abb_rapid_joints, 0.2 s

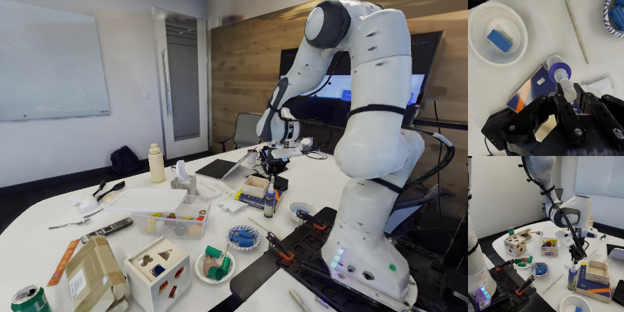R joints -12 16 -12 -141 7 156 -7, 435 -207 218, 0 0 -100, 41 91 0, 23. Camera -94 563 658, 68 -65 -34, -68 -73 3
MoveAbsJ [-12.3,15.6,-12.4,-140.8,7.3,156.3,-7.3], vmax, fine, tool0;
g_MoveTo 22.7;

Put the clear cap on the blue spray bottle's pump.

MoveAbsJ [-13.0,16.7,-11.7,-140.8,7.9,157.2,-7.6], vmax, fine, tool0;
g_MoveTo 0.0;
